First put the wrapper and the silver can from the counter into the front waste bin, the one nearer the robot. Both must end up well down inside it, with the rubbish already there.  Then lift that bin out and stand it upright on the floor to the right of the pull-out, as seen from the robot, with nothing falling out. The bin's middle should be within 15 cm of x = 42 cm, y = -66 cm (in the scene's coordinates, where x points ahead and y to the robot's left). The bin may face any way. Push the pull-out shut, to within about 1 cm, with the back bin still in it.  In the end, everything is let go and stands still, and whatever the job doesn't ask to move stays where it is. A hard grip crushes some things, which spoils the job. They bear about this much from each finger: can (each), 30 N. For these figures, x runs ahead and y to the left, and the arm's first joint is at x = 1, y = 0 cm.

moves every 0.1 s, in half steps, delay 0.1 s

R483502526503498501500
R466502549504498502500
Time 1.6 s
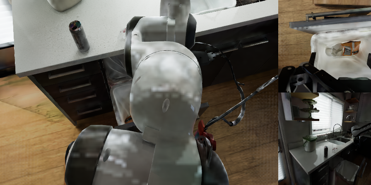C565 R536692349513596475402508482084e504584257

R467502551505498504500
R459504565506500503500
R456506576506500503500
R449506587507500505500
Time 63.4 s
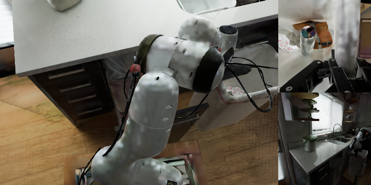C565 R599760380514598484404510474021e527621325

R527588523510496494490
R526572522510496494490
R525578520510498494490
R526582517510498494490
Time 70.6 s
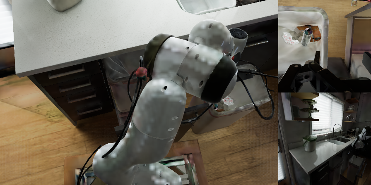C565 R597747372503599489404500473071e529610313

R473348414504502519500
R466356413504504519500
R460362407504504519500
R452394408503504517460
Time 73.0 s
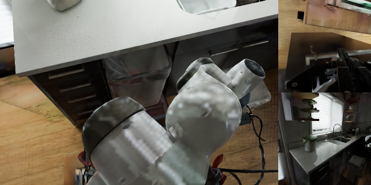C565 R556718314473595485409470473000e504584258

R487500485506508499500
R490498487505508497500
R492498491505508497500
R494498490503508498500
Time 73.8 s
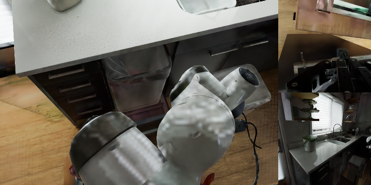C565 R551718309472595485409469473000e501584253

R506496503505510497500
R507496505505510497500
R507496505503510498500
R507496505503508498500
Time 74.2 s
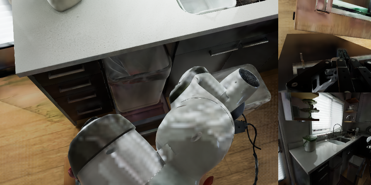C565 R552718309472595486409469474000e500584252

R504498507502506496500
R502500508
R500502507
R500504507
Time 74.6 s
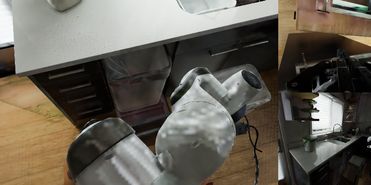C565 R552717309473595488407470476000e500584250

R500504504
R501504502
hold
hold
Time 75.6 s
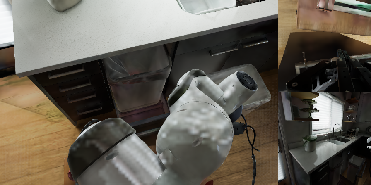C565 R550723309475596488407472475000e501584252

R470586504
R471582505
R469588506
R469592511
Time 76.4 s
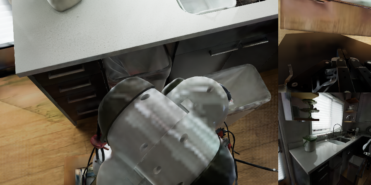C565 R542743312474596488407472477000e510585269

R494508538508498502500
R493504543508496502500
R493504548508496502500
R489504564509496499500
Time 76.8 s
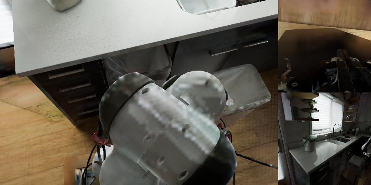C565 R541743315475596491407473476000e511585271

R483502586511496498500
R478502610514496496500
R473500626516496495500
R473500622514496496500
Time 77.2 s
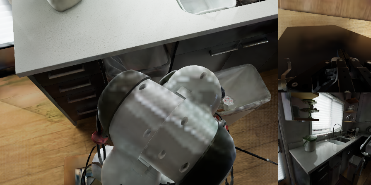C565 R539744323476597496406476476000e510585274

R472500624517496497500
R472500624517496497500
R474500614515496498500
R473500617517496497500
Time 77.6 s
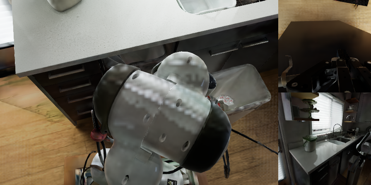C565 R535744336479598503405481474000e509586280

R471500623520498498500
R473500617520498498500
R471500623520498498500
R468500629521496497500
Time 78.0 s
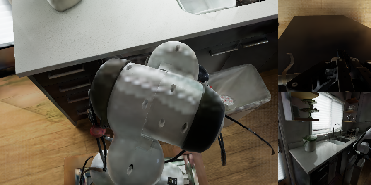C565 R532744348482598510405485474000e508588286

R470500624520496498500
R468500629521496497500
R466498633521498497500
R467498627521498497500
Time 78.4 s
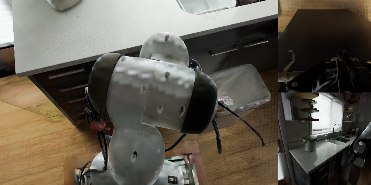C565 R529744360484597518404489473000e507589291

R466498633522498499500
R465498636522498499500
R466498630522498499500
R464498634525498499500
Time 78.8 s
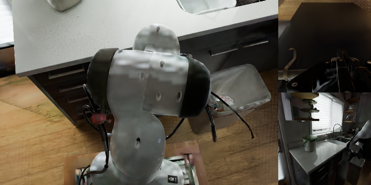C565 R526744373487596526404494474000e505592297

R463498639527498498500
R464498634525498499500
R462498638526498501500
R461498640527498503500
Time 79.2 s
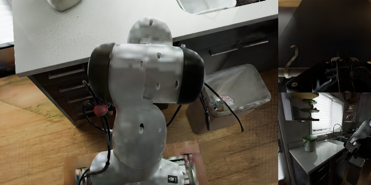C565 R523744385490593535403499474000e505595304

R464498629524498505500
R465498624519498505500
R466498617514498504500
R472498595511498503500
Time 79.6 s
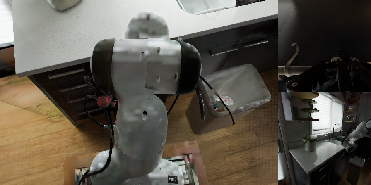C565 R520744397489590541403501474000e505599309

R473498589509498504500
R476498583506498503500
R476498578505500504500
R477498569505500504500
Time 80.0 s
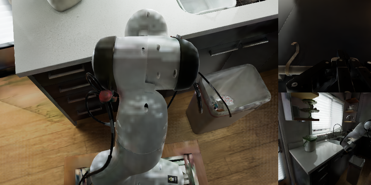C565 R518744404489590542404501473000e505601312

R478498566505500504500
R479498563505500504500
R479498560
R479498560
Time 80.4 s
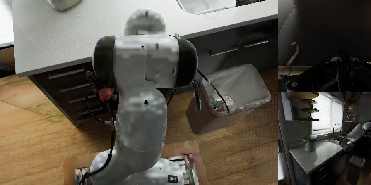C565 R517744407489590542404501473000e505602314

R479498560505500504500
R479498560505500504500
R479498560506500503500
R478496559506500503500
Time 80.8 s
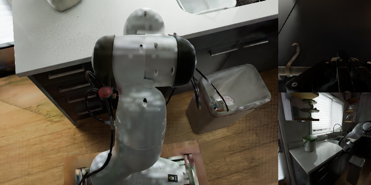C565 R517744408490590542404501474000e504603315

R476494558507500505500
R476492558507500505500
R476492558507498505500
R475492556507498505500
R475492556507498505500
R475492556507498505500
R475492556507498505500
R484490528507498505500
R492488498507498505500
R493488492507498505500
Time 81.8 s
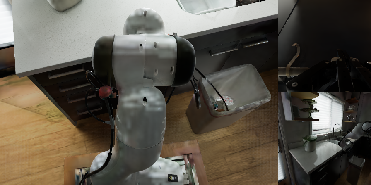C565 R517745408490590542403501474000e504603315

R501486465506498506500
R507486436503496505500
R507488420502496503500
R504480407502494503540
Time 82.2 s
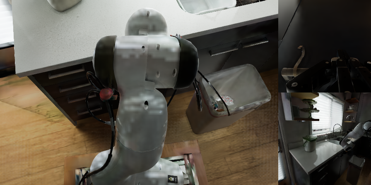C565 R521743403491589544403502476000e505601311

R500470408503494505540
R496466412504494507540
R488470435504492507540
R489456425505492509540
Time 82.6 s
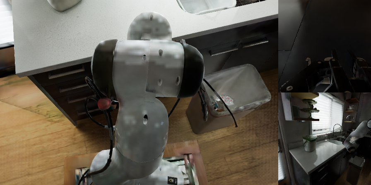C565 R525740391493590543403503477027e506596304

R494444413503492510540
R491452429503492510540
R487462450503494510539
R480476473503496510531
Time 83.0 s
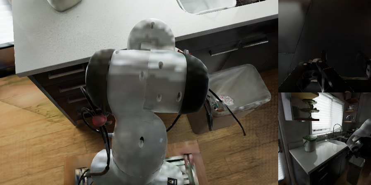C565 R527734382492590544403504475062e505591295

R476490486503496510522
R476500495502496508514
R477502500501496509505
R482500501501496506500
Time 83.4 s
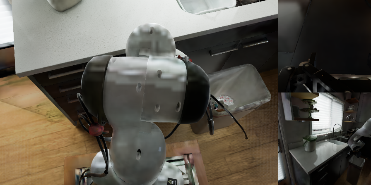C565 R525733380490589544403502474084e504589291

R489498502
R496498500
hold
hold
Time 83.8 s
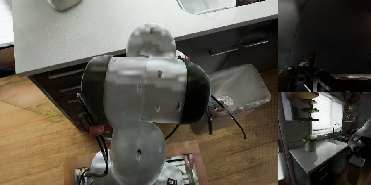C565 R524733380488589544404500474084e504589291

hold
hold
hold
hold
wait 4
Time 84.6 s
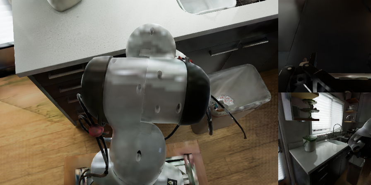C565 R524733380488589544404500473084e504589291

hold
hold
hold
hold
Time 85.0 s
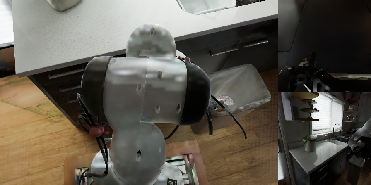C565 R524733380488589544404500473084e504589291

hold
hold
hold
hold
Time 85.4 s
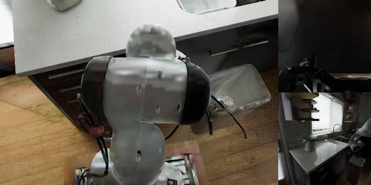C565 R524733380488589544404500473084e504589291

done
